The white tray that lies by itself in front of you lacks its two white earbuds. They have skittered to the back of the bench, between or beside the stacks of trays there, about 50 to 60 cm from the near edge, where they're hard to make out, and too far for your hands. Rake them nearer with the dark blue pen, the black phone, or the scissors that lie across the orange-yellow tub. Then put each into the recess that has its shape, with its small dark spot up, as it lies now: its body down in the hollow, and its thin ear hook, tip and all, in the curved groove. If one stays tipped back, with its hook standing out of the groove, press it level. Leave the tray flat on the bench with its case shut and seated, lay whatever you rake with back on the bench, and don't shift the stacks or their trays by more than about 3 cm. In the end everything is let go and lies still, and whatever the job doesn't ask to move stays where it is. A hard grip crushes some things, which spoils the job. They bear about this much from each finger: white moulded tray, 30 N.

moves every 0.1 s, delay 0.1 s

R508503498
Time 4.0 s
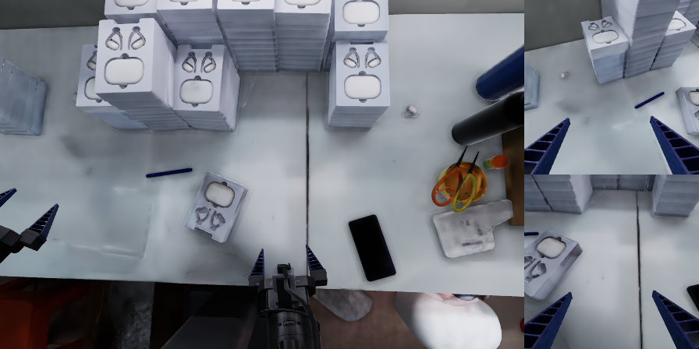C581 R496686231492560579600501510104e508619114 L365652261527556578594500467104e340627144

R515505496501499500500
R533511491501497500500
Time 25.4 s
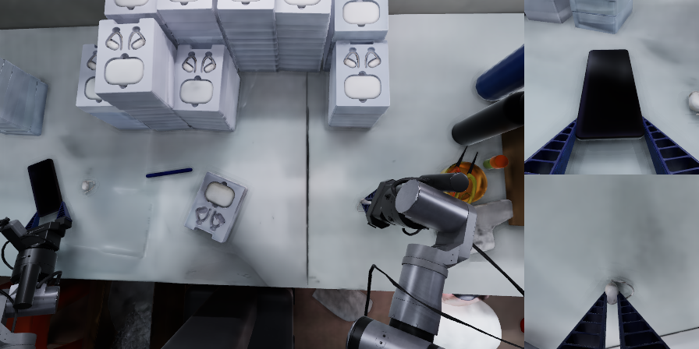C581 R551716257487599506457500410015e539625197 L321716257472547583595500532078e360642148

hold
R497496500500499500500 L500501500500499499518
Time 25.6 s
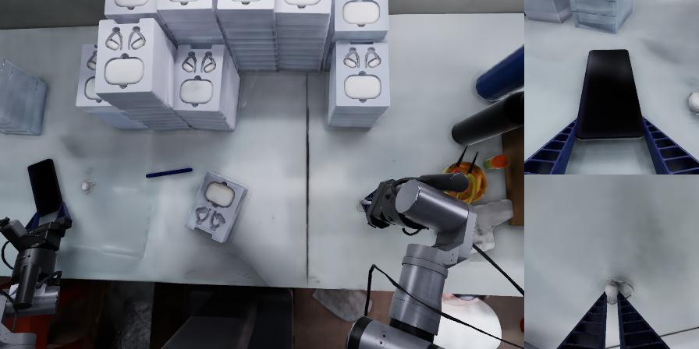C581 R551716257487599506457500410015e539625196 L321716257472547583595500532078e360642148

R495491499 L501501500500499499518
R488483499501497500500 L501500500500500500516
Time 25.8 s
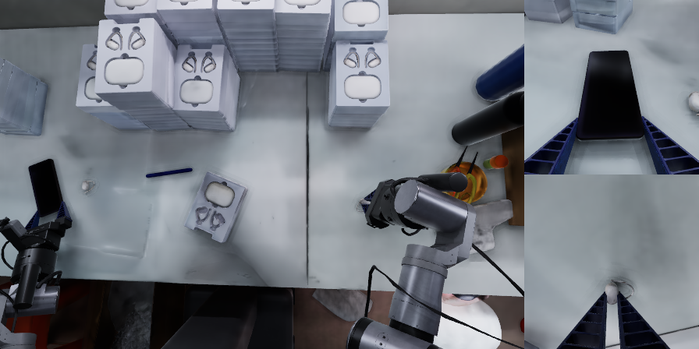C581 R550715257487599505457499409015e539625195 L321715258471547583595500532092e361642148

R482477499501496500500 L500501499
R466477500501493500500 L500496499
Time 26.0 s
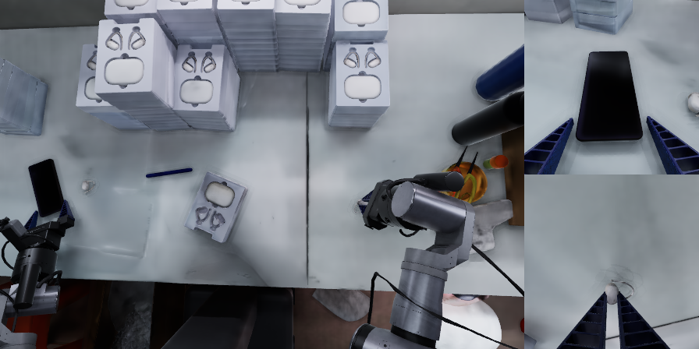C581 R546711256487599505460499409015e540626192 L322715258472547584595500532095e361642148

R455480499501491500500 L500490499
R443485497500490500500 L503483501494502498460
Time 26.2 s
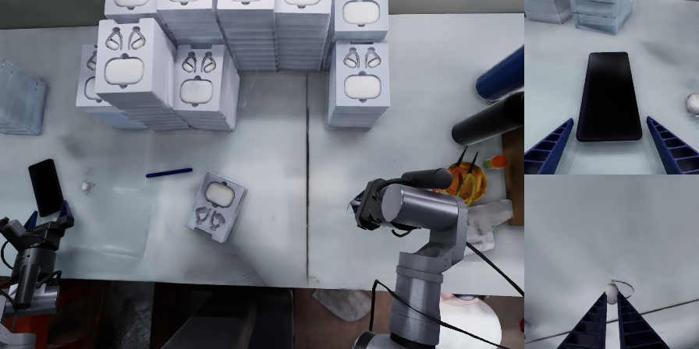C581 R537706257486599505465500406015e540628190 L321713258471547583595500532095e358641147

R439488496500489499500 L506480502488504497460
R435489496501489500500 L513481507479508496460
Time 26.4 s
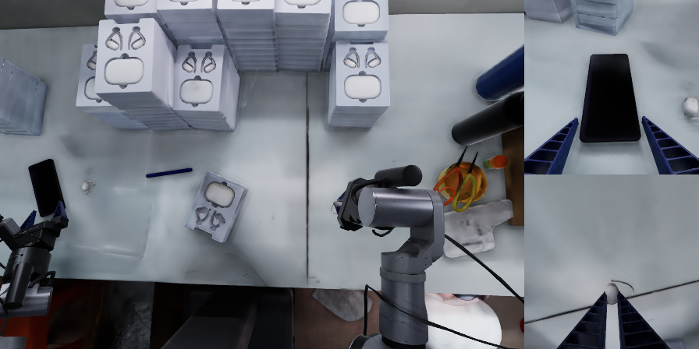C581 R525704256487599503471499404015e537630189 L322710258474555579595500531063e349636147

R436489496501489500500 L518488508471510494478
R436492496500489500500 L519487512468513494491
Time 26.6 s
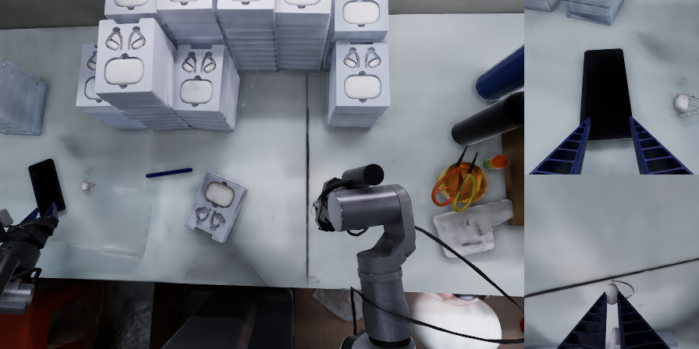C581 R512702255487599503478499402015e534633189 L325708258482572567597501525044e335626155

R435493497500489500500 L519489511467513494500
R435497496500490500500e483504516 L515490512471505493500
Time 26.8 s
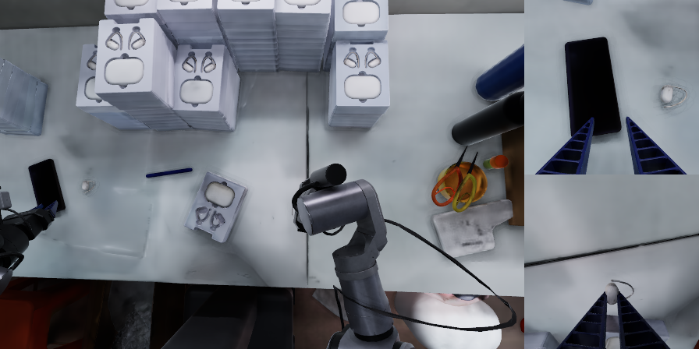C581 R498701254486599501485499401015e530634192 L330706260491587548599501516042e325617169

R435500497501490500500e482503518 L512492512474498492500
R436502496501490500500 L511496511482483492500
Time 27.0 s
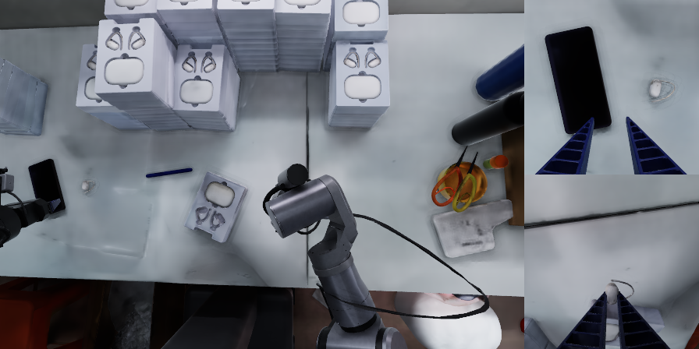C581 R485701254486599500492499400015e525636195 L333705261496595529599499516042e324614182

R435502496501491500500 L509497512489469493500
R435502496500491500500 L512502507492461493500
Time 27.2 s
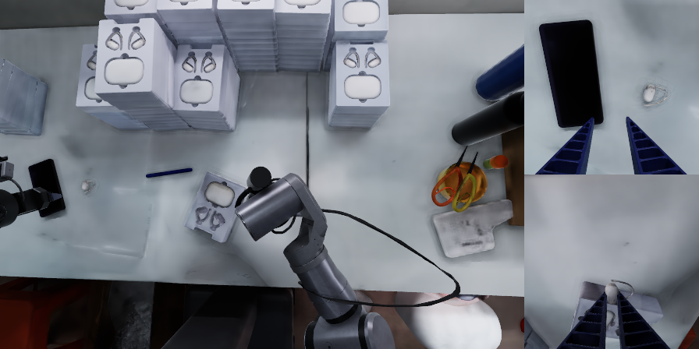C581 R471702253486599501498500400015e519637199 L334704263495598520592497538042e327617190

R437503496500490500500 L511501509494457494500
R441503496500491499500e467496523 L511502508494456494500
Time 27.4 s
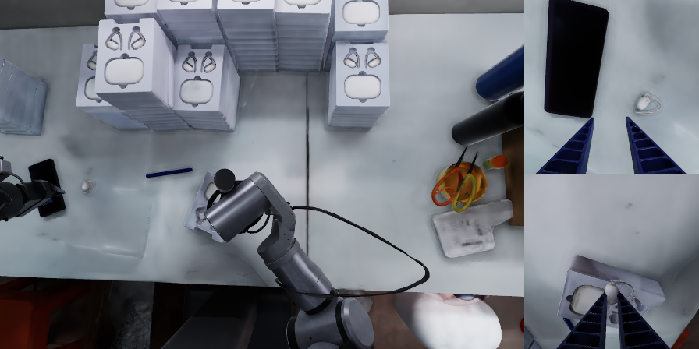C581 R458702253486599499505500400015e512638203 L337705265494599514575495566042e331620195

R444503496500492500500e469492523 L511502509495456494500
R460502498500494500500 L510502508495455494500
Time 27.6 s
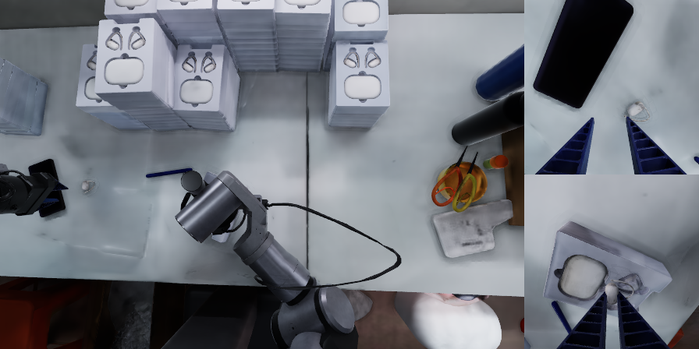C581 R446703252486599499510500401015e506637207 L339705266495600508550496587042e335622199

R474501499500496499500 L510502507495455494500
R490501501 L509502506496455495500
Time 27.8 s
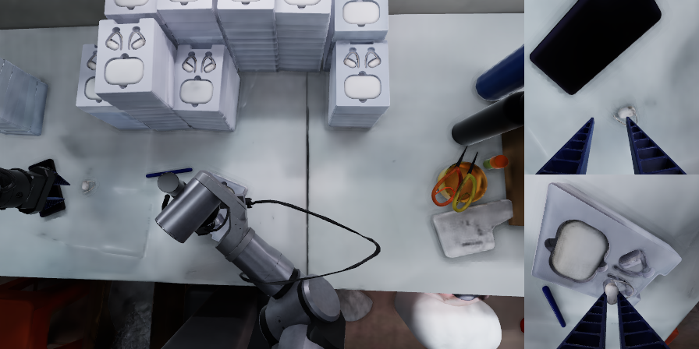C581 R440703252486599498513500401015e501636209 L341706268497600503518498598042e338624202

R497500501e505492510 L508502506497455497500
R502501502e510491510 L507502504499455498500
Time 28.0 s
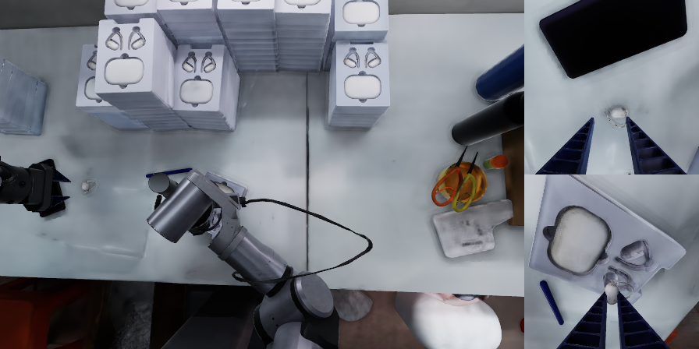C581 R439703251486599498513499401015e501635211 L343706269499600500484500599042e341626204

R503500503 L506502504500455499500
L505503502500456500500
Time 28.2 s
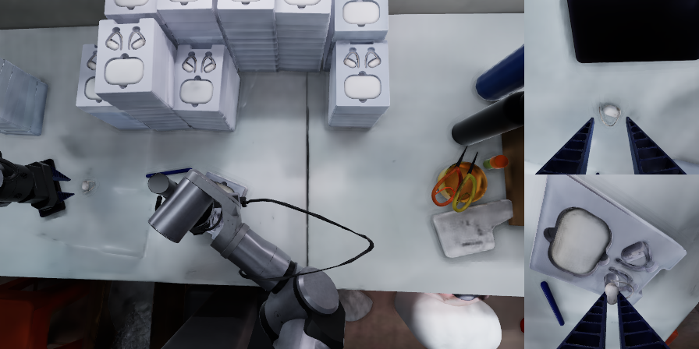C581 R439703252486599498514500401015e502634212 L344706270499600500452500588042e344628204

L506503502500456500500
L506503502500455499500
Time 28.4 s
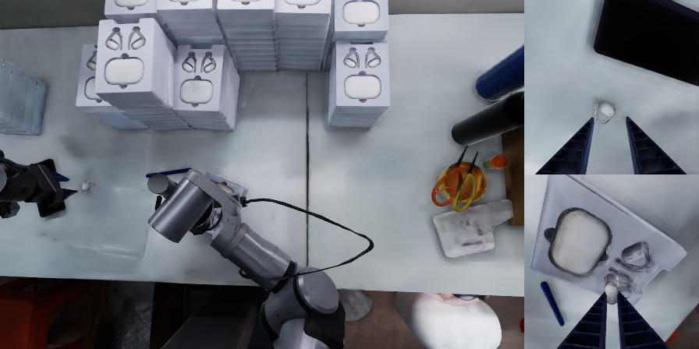C581 R440703252486599498514500401015e502634212 L345707271499600500426499567042e346630204

Re507493507 L506503502500455499500
Re507492508 L506503502500458500500e509507500
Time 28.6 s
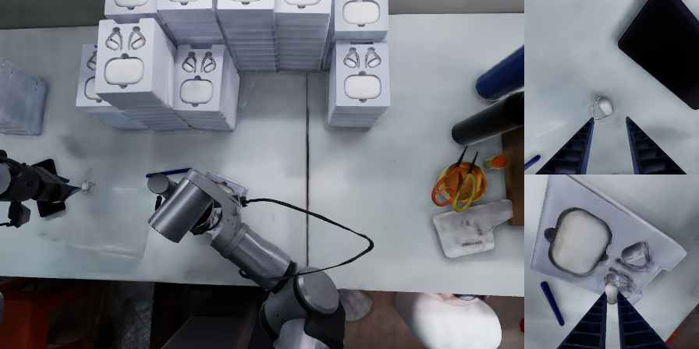C581 R439703252486599498513500401015e503633213 L346707271500600500407500538042e349632204

L506502502500461500500e508505501
L504502502500472500500
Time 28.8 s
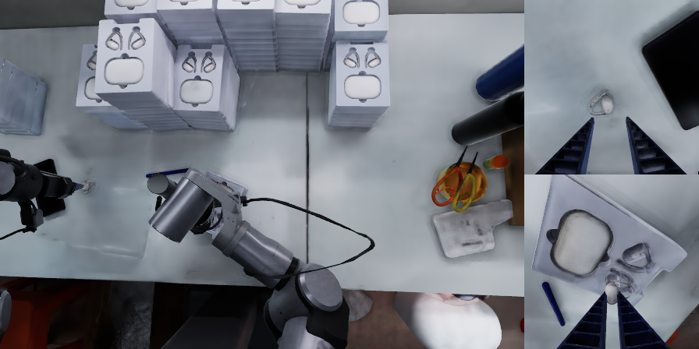C581 R440703252487599498514500401015e504632214 L347708272499600500400499509042e351633204

L504501502500482499500
L501500501500492500500
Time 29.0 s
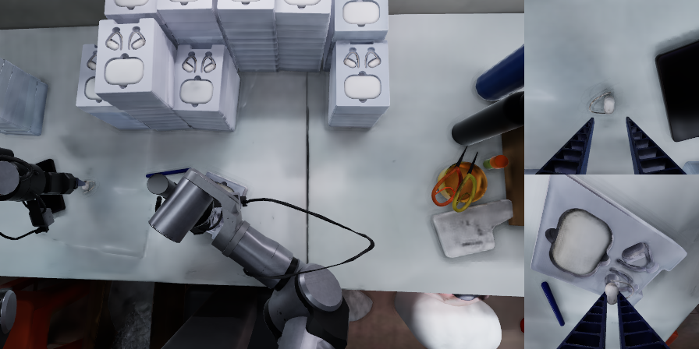C581 R440703252487599498514500401015e504632214 L348708272500600500400500495042e352634204

hold
hold
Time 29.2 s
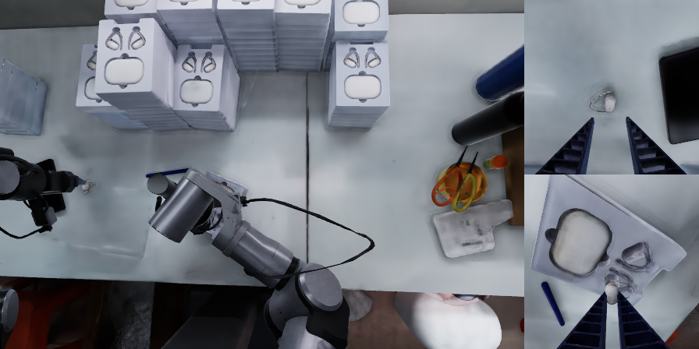C581 R440703252487599498514500401015e504632214 L348708272500600500400500494042e352634204

hold
hold
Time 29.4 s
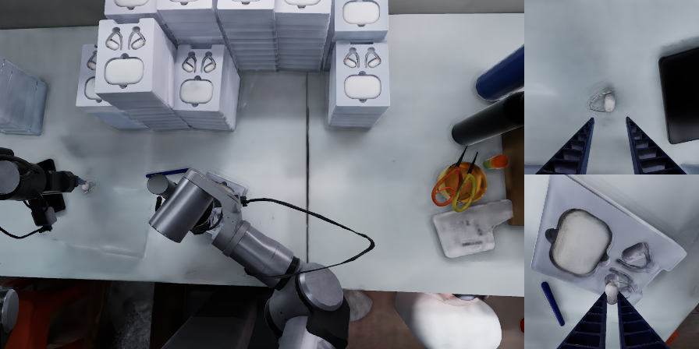C581 R440703252487599498514500401015e504632214 L348708272500600500400500494042e352634204

R499502499 L501504499500502500483
R498503499 L501507500500505500483
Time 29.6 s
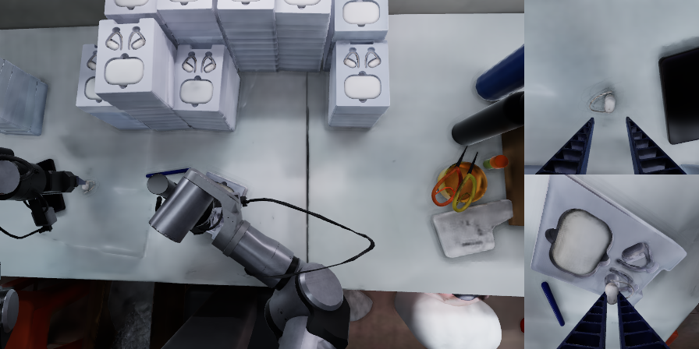C581 R440703252487599498514500401015e504632214 L348708272500600500400500495036e352634204

R497505499 L500513499500507500490
R496507499 L500517498499507500500
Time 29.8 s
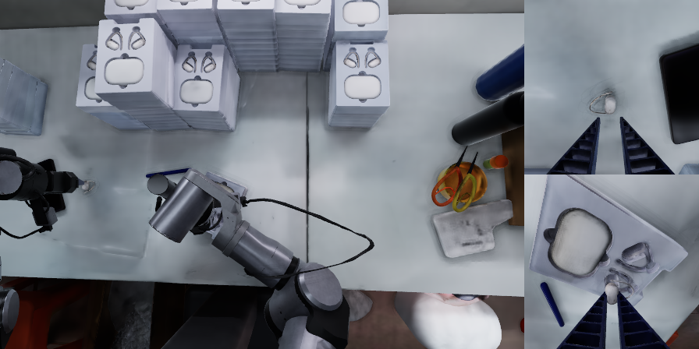C581 R439704252486599498514500401015e504632214 L348710272500600500400500500027e353634205

R498509499 L500515498499505500500
R499509499 L501513500
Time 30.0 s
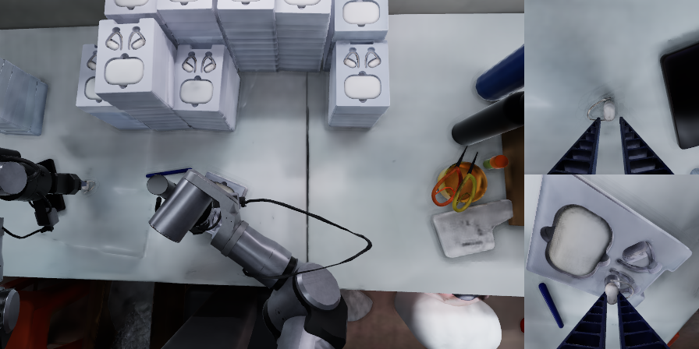C581 R439706252486599498514500401015e503632214 L348714272499600500400499504027e353634205

R500506499e502497503 L500509501
R499504499e503496504 L500506500
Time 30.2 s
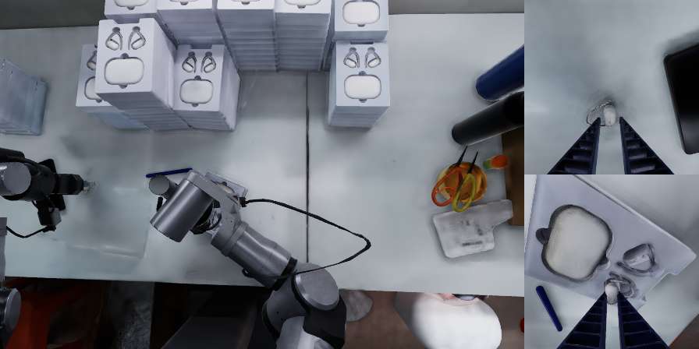C581 R438707251486599498513500401015e503632214 L348716272500600500400500504027e353634205

R501502501 L500502500500500500482
L501501500500500500482
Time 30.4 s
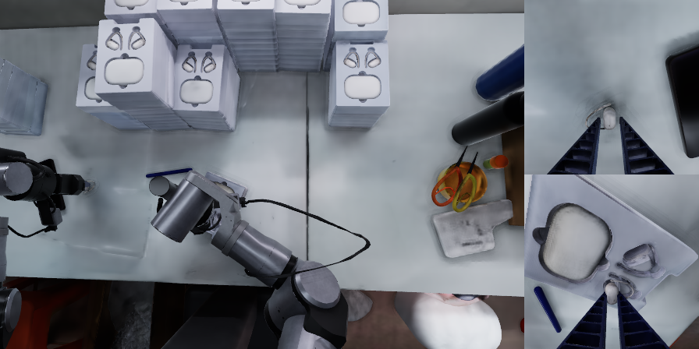C581 R438708252486599498514500401015e503631215 L348716272500600499400500504019e354634205

L500500500500500500490
hold
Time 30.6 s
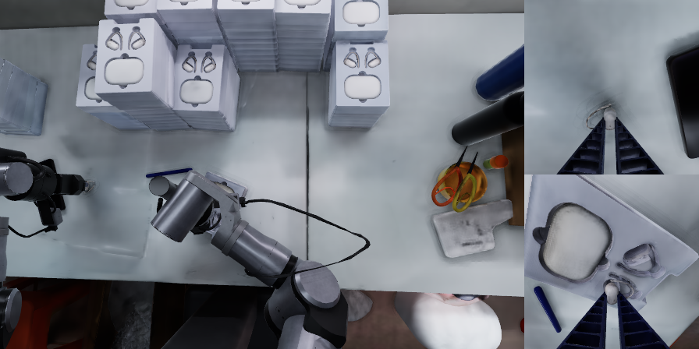C581 R438708252486599498514500401015e503631215 L348716272500600499400500504013e354634205

hold
hold
L500500500500500500505
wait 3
R500500500500499500514
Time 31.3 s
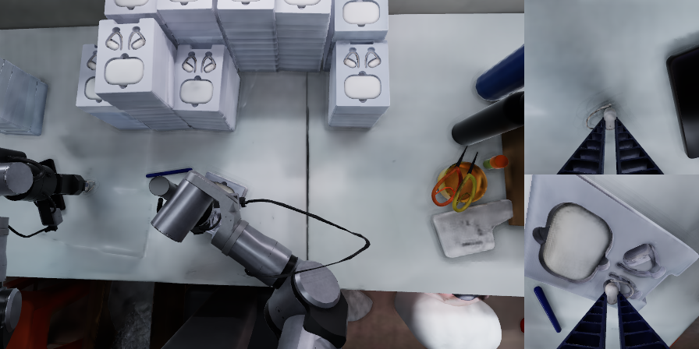C581 R438708252486599498514500401015e503631215 L348716272500600499400500504013e354634205

R500500500500499500509
R501500500500500500505
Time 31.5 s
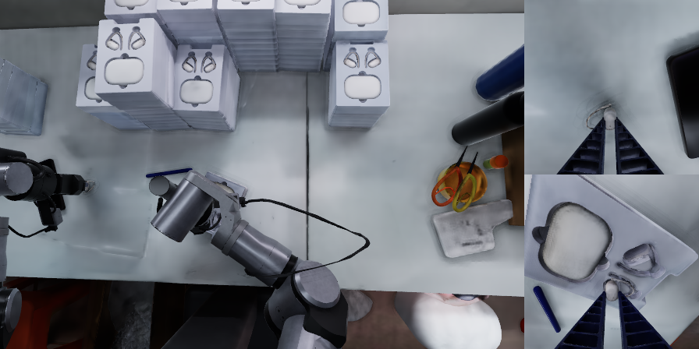C581 R438708252486599498514500401024e503631215 L348716272500600499400500504013e354634205

hold
R501495500
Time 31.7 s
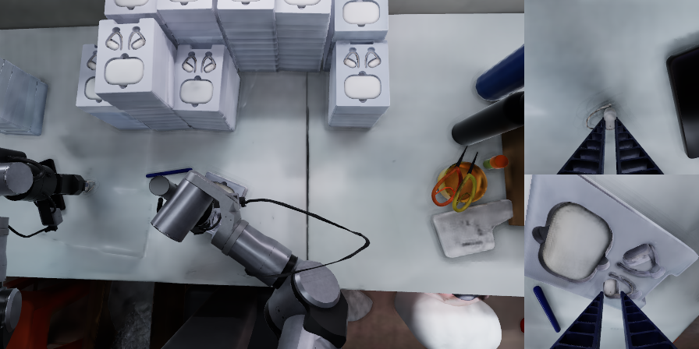C581 R438708252486599498514500401024e504631215 L348716272500600499400500504013e354634205

R501491500
R510484500500496500537 L502496500500502500500
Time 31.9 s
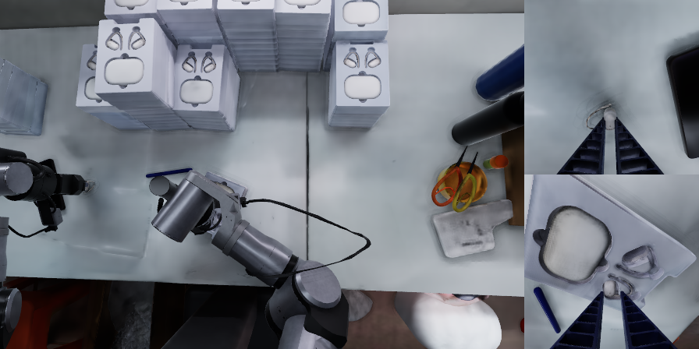C581 R439707251487599498514500401024e505631215 L348716272500600499400500504013e354634205

R519479500501493500537 L504491499500504500500
R538481501502489499524 L511484497500511500500
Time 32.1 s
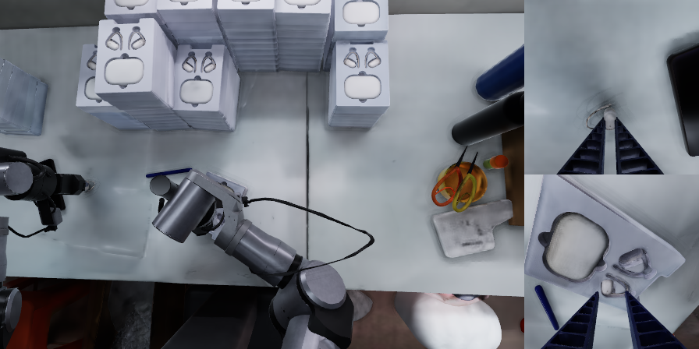C581 R444703251488599497519500402054e509630215 L349714272500600500400500507013e353634205

R550484498502485499506 L516478495500516500500
R562488498502483498500 L530479493501525500500
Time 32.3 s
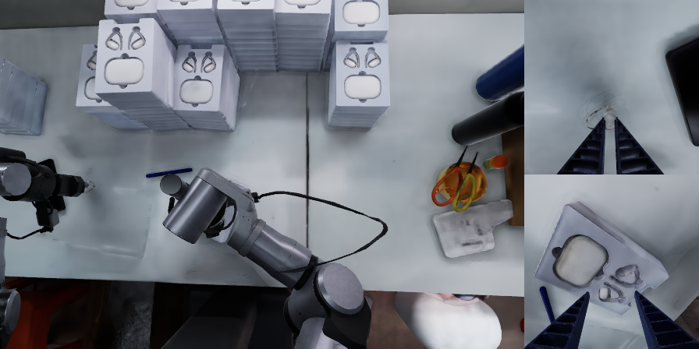C581 R455700251490599497529501404060e517627214 L353710271500600499402500518013e353635204

R562488497501482499500 L540482491501532500500
R564489497501483498500 L551486488500537500500
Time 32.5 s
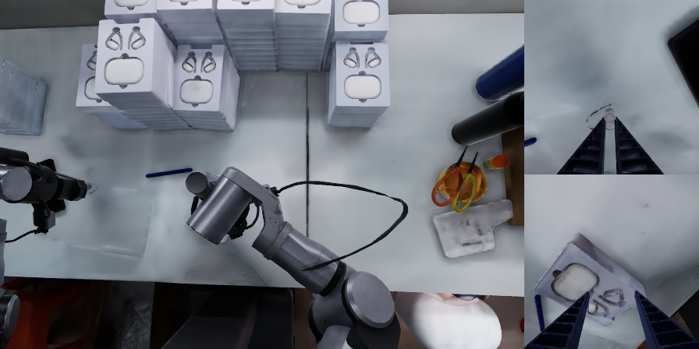C581 R468698249491600497542501409060e526624212 L361706269500600500409500541013e352635202

R564489498502482498500 L556488487500540500500
R563489498502482498500 L560490486500542500500
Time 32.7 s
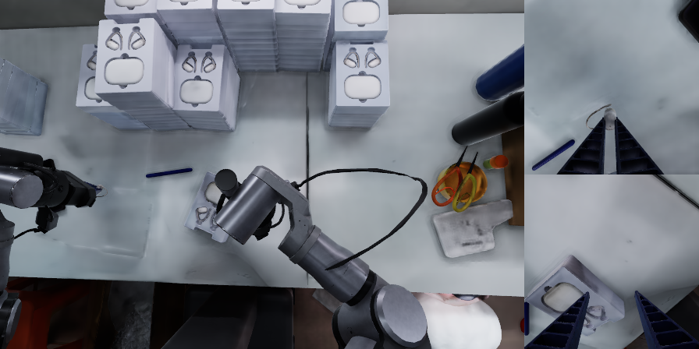C581 R482696248494600496554500416060e535619209 L372704266500600500424500565013e353636202

R564489498502483498500 L560489486500542500500e501495511
R563490498502482499500 L560490488501541500500e502493514
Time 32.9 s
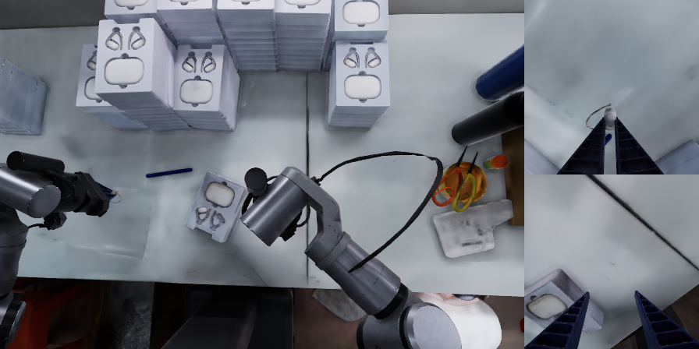C581 R496694248496600497565500424060e542614204 L385702262501600499447501585013e354636203

R563490498502482498500 L557493489503540501500
R560490499502484498500e524480477 L561498487504539500500
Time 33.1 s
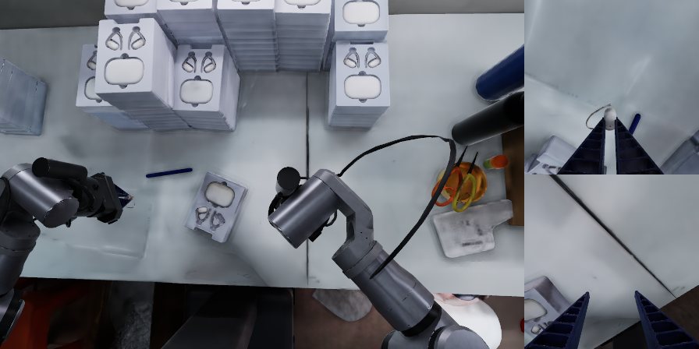C581 R509693247498600498575500434060e548609200 L396700260500600501474499596013e356635206

R557491499502485499500e520482478 L562500487505538499500
R541493499502490499500 L562502487505537499500e517496516
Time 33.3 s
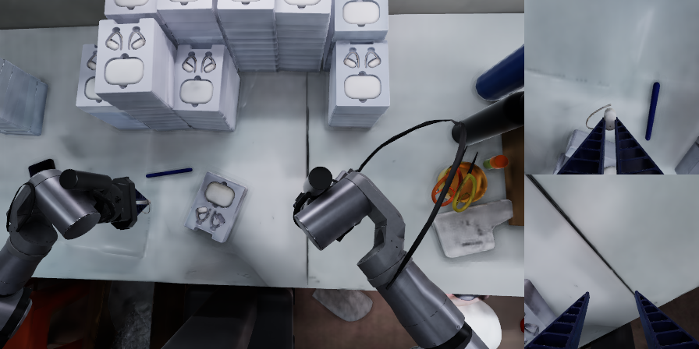C581 R521691246499600499582500443060e552605196 L409701256501600504501496600013e360635209

R527495500501494499500 L562502487505537499500e520495519
R509497500501496501500 L562502487505538499500
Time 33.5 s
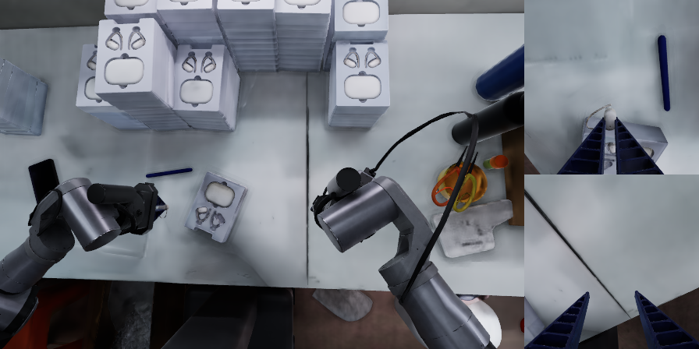C581 R527690245501600499585499447060e554603193 L422701253504600507528492596013e364634212

R502498501 L561503487505537499500
R497499501 L557503488505534500500
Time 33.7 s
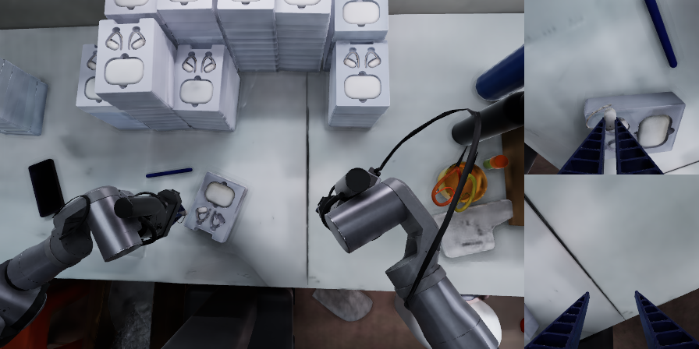C581 R529690245501600500585499448060e555602193 L434702250507599509553488584013e370634215

R497499502 L553503489505532500500
R497499502 L538502492504523500500
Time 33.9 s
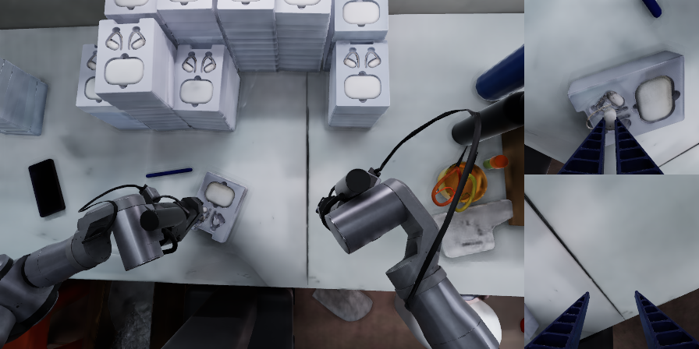C581 R529690245501600500585499448060e555602193 L446702247510599511571485569013e376633217

R497499502 L524502495503514500500
R498499501 L511501499501507500500
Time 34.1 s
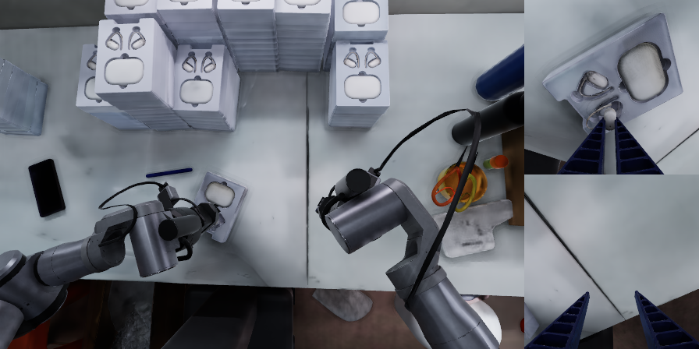C581 R528690246500600500585500448060e555602193 L451702246511599512578484560013e380633218

R498499501 L504500501e502495506
Le499496505
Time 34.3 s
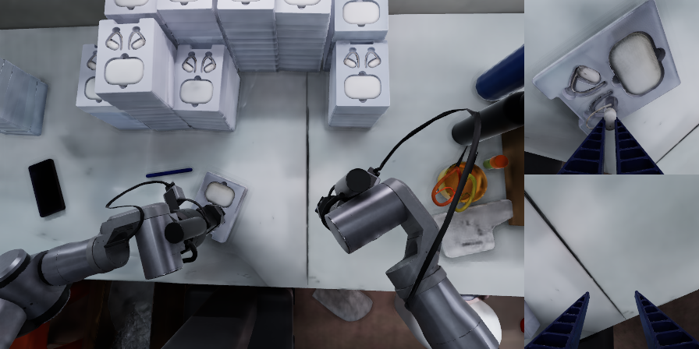C581 R528690246500600500585500448060e555602193 L452702246512599511580484558013e381632219

L498501502
L498501501
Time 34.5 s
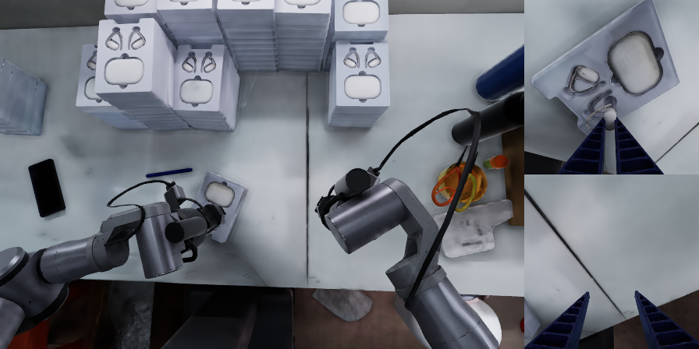C581 R528690246500600500585500448060e555602193 L452702246512599511580484558013e381632220

L498500501
hold
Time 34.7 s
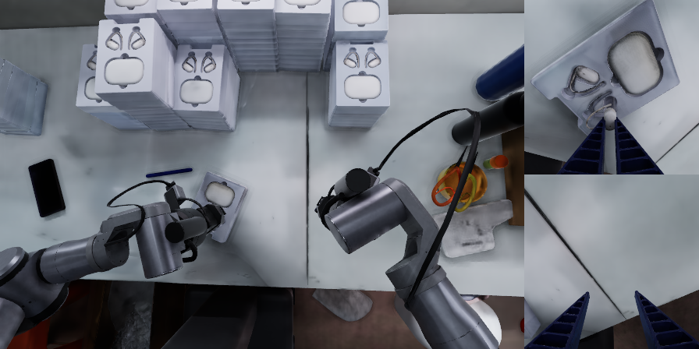C581 R528690246500600500585500448060e555602193 L452702246511599511580484558013e381632220

hold
hold
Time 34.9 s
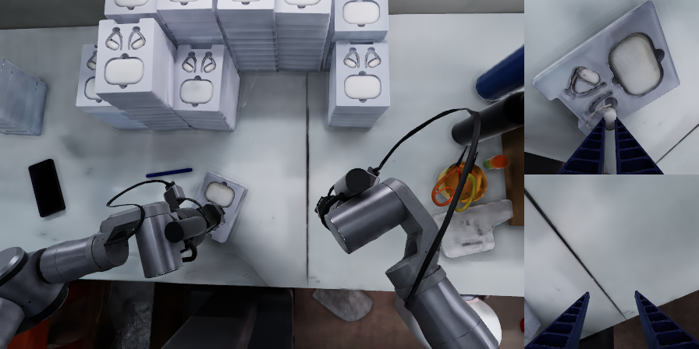C581 R528690246500600500585500448060e555602193 L452703246511599511580484559013e381632220

L501502500
L502503501
L503506501
L504507500
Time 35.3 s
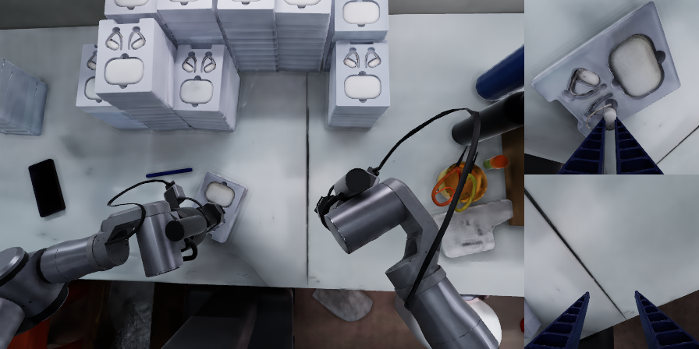C581 R528690246500600500585500448060e555602193 L452704247511599511579484559013e381632219

L503508500
L502508499e500496504
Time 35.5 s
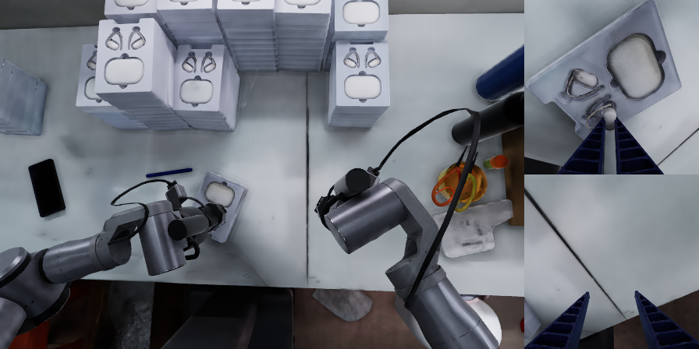C581 R528690246500600500585500448060e555602193 L453705247511599512579484559013e382632219

L501506499e499495505
L499503501
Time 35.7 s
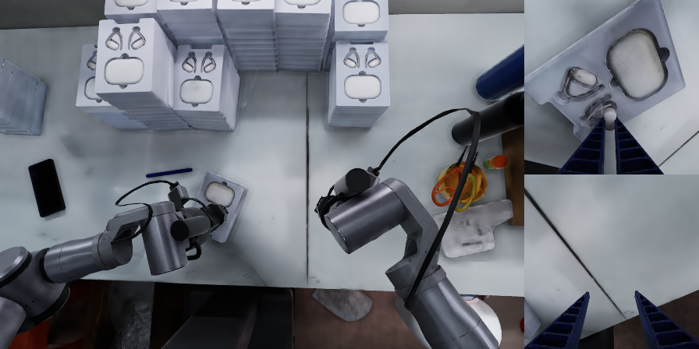C581 R528690246500600500585500448060e555602193 L453706246512599511579484559013e382631220

hold
hold
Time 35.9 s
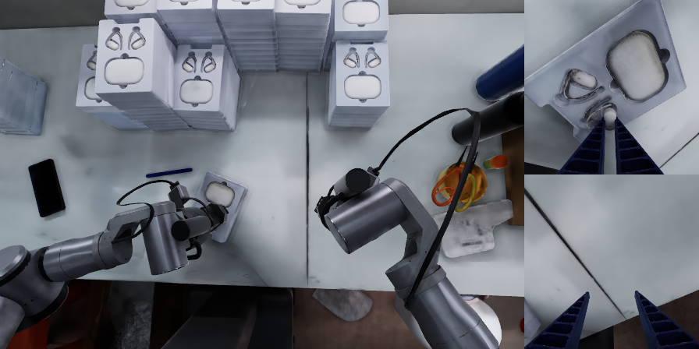C581 R528690246500600500585500448060e555602193 L453707246512599511580484558013e382631220

hold
hold
L500500500501500500514
